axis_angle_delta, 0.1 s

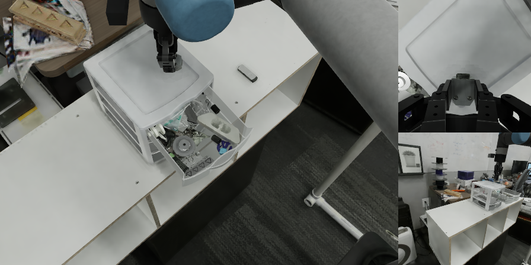R 675 -104 231, 0 0 -100, 76 -65 0, 26. Camera 316 141 785, 34 -30 -89, -65 -76 1

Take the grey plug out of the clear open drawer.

position: 0.0 0.0 -0.2; gripper: 0.0
